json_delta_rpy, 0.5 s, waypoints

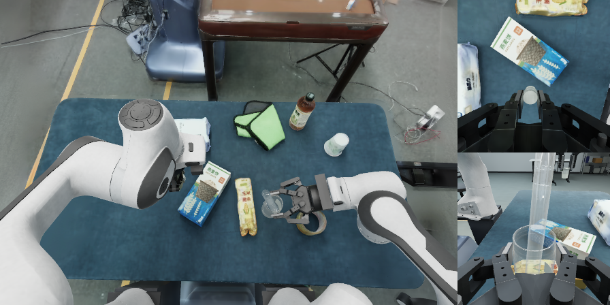R 311 -195 178, -9 93 -36, 100 9 -1, 52. L 379 80 255, -1 0 -100, -100 -7 1, 19. Camera 174 -60 918, 38 0 -92, 0 -100 0

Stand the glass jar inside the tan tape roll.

{"right": {"position": {"x": -29.4, "y": -144.4, "z": 3.4}, "rotation": {"roll": 1.2, "pitch": -0.5, "yaw": -0.6}, "grip": 0.15}, "left": {"position": {"x": 4.9, "y": -48.2, "z": -108.0}, "rotation": {"roll": 0.0, "pitch": -0.1, "yaw": 0.4}, "grip": 0.00}}
